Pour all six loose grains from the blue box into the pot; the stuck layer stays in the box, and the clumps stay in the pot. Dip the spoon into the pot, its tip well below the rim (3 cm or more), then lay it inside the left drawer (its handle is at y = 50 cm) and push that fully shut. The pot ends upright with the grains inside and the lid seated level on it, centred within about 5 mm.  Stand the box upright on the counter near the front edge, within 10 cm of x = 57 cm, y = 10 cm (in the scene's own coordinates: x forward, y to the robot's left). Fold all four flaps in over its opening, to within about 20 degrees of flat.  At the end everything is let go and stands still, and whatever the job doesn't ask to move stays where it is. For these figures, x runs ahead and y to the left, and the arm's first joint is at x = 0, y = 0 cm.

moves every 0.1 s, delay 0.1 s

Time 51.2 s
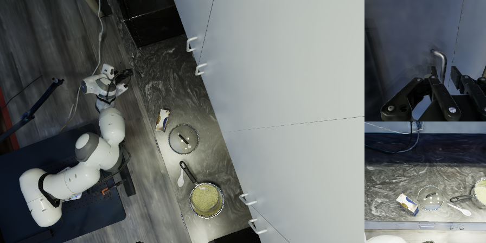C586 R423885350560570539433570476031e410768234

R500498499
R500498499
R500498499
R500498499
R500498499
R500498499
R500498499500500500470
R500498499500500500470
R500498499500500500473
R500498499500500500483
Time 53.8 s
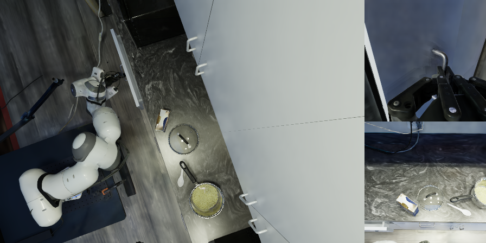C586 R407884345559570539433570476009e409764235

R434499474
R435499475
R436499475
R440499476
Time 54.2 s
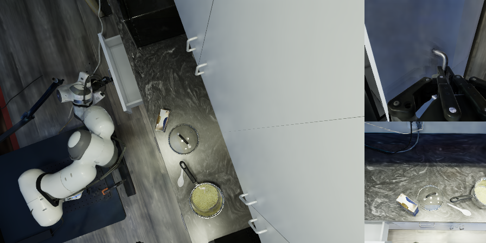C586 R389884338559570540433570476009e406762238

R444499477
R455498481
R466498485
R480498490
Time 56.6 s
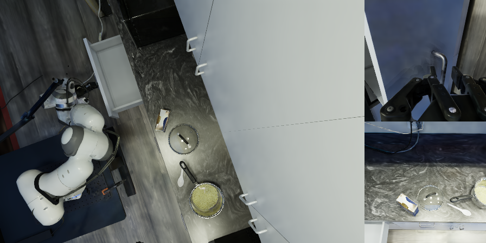C586 R370883331560570539433570476033e401761243

R501502502
R500502502
R500502502
R500502502
R496497499
R491492495
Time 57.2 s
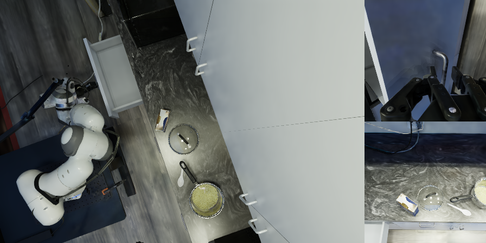C586 R370883331560570539433571476033e400761243

R486482488
R483472482
R492458468
R504447457
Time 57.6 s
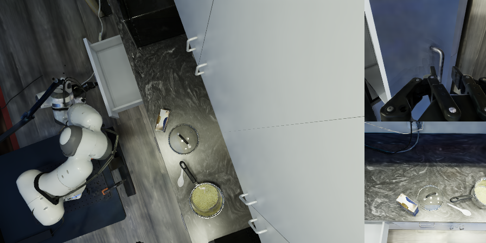C586 R366880329560570538433570476033e400758243

R518440447
R528437441
R535438440501498497500
R538440441502498496500
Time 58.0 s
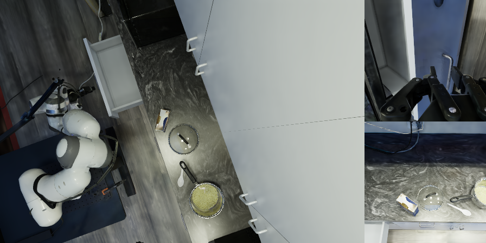C586 R369864319560570538432570478033e404746233

R543444446502497493500
R547446451502497491500
R550448455502496490500
R552450458502496489500
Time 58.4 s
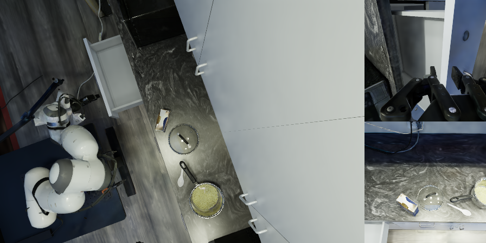C586 R382849305564566539436574481033e406730213

R548454462502495489500
R544458467501495490500
R537465473500494494500
R532470477499494497500
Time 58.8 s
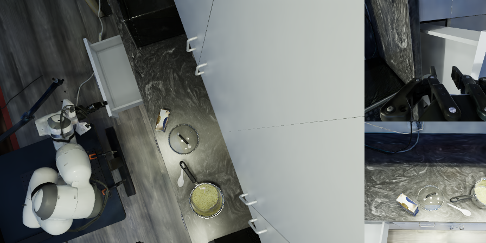C586 R396836294570560540442580483033e401718193

R533474480498494501500e486492433
R536476482498495503500e488499431
R545476481496495506500
R552475480495495508500
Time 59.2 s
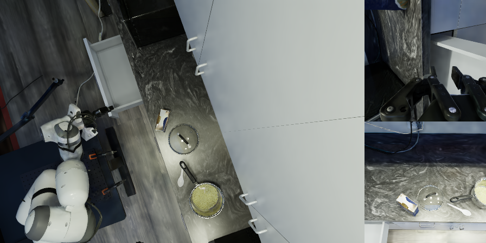C586 R406830287568562538440578480033e397715176

R561471475493496512500
R569467473492497516500
R570460469492499517500
R568455466492500517500
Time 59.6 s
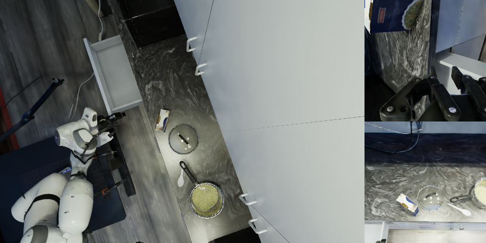C586 R424826277560574531431567473033e391716158

R562451461492501516500
R557448458491501515500
R554446453491502515500
R554444447490503515500
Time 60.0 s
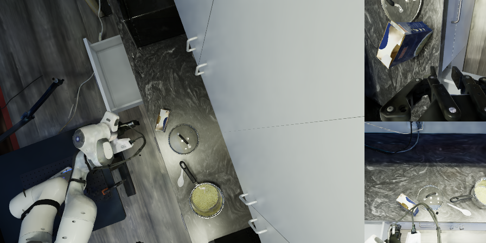C586 R441816264546587518418549470033e385718145

R554444444490502517500
R555444442491501518500
R557446442494499519500
R558447442496498520500e515518492
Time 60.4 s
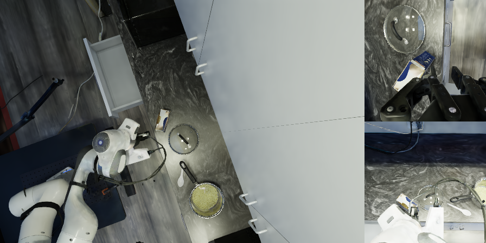C586 R456803248529596504409529471033e383721140

R557451446498497520500
R556456450500496520500
R548465460501495517500
R541472467501495514500
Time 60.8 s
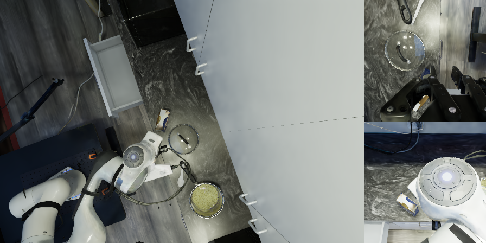C586 R470790232510600499405509470033e386723141

R528481479502496509500
R518488486502497505500
R512493490502498502500
R509496490
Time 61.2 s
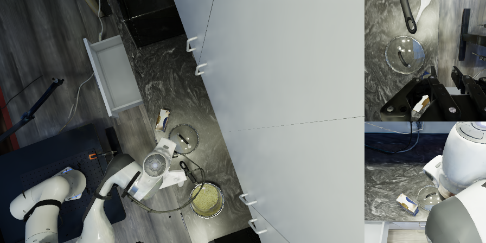C586 R476785227501600499405500469033e391724144

R508497490
R508497489
R507498491
R505499493
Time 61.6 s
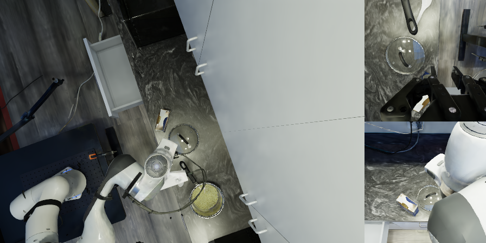C586 R477784226500600499405500468033e392725144

R502500496
hold
hold
hold
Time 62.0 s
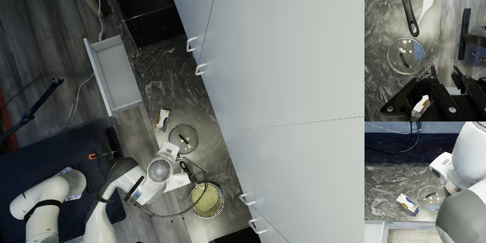C586 R479784225500600501406500467033e392725143

R498500501
R498500501
R498500501
R498500501
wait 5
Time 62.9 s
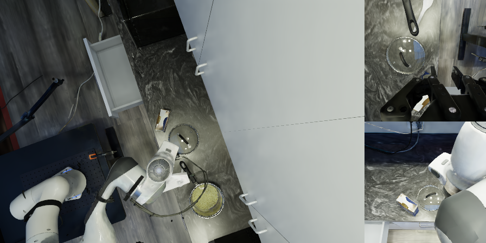C586 R478784225500600501406500466033e392725143

R499502501500500501500e500498502
R495510507500499503500e500496505
R488523515501499506500e501492511
R482538523502498509500e501487518
R479550529503499511500e501482526
R477558529503501513500e499476533
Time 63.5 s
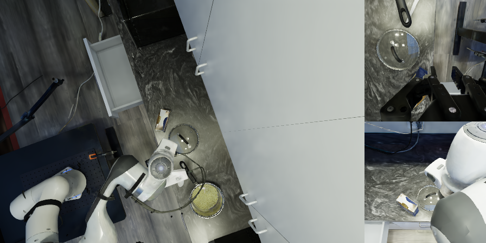C586 R473791230491600504406493466033e392725145

R478562525504504513500e496471539
R482562518504509512500e492467544
R489559507504514509500e487464547
R499553495504519506500e482462549
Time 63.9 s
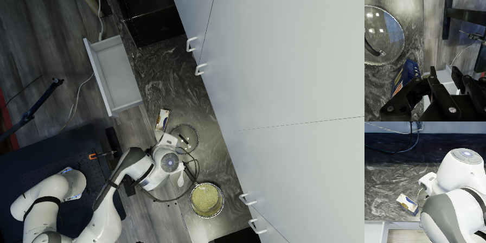C586 R464810239474596514407479470033e393720152

R511546482503524501500e477461550
R523536468502529496500e472461551
R534525454500532491500e468462550
R541513441498534487500e464464549
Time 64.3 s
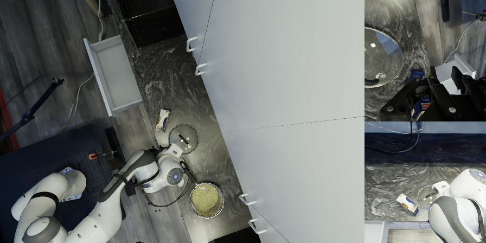C586 R466825235473592529404474494033e390713162

R545500431497535484500e462466547
R545488425496534482500e461470544
R540479424495531481500e461473540
R533473428494528481500e463477535
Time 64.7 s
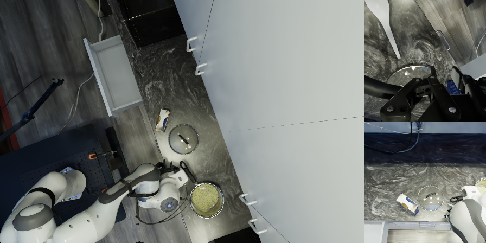C586 R480827215497593537406485531033e382706171

R524471437494524483500e466481530
R515474451495518486500e472486525
R507481469496511490500e479490519
R501488487497505494500e487494513
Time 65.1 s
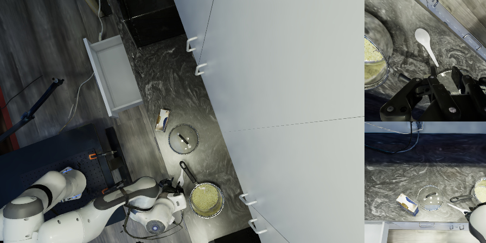C586 R489820194521593531417500556033e374701177

R499494500498501497500
R498498506
R498500507
R499500507
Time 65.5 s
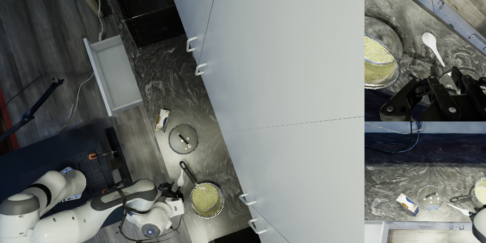C586 R490817190525593529420503559033e371700179

R499500507
R499499507
R499499505
R499499502
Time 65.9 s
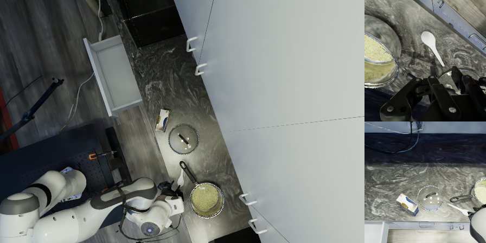C586 R489818192525593528419504559033e371700180

hold
hold
hold
hold
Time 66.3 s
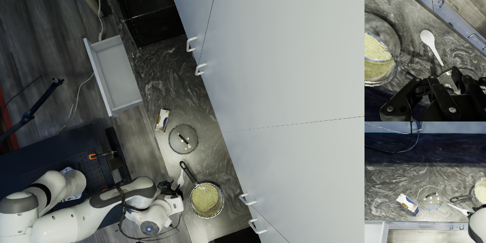C586 R489817192525593528419505558033e371699180

hold
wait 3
R503512505
R506523508
R510539512
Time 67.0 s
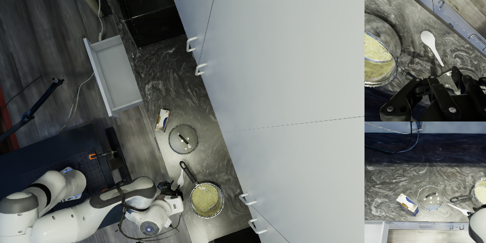C586 R489818192526593528419505558033e372700180

R514552514
R516558515
R518559515
R519553515
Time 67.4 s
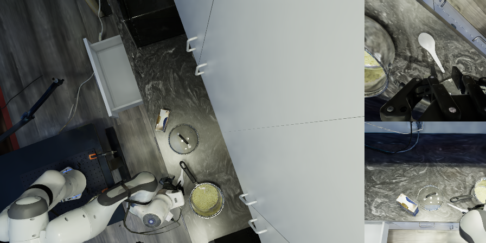C586 R490830196526593528418506557033e379703176

R520546514
R521535512
R520528509
R518520507
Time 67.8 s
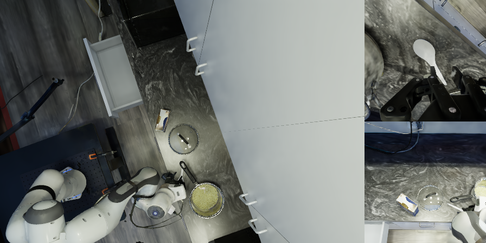C586 R492843199525593528418505557033e389709172

R516516506
R514511504
R512508504
R511505503
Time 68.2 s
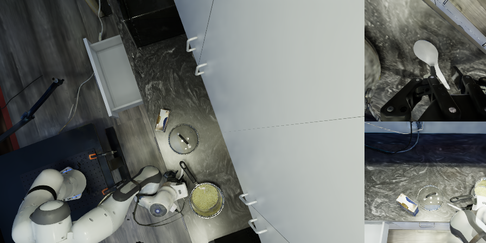C586 R494846200525593528418505557033e392712171

R510504502
R510504502
R509504502
R508504502
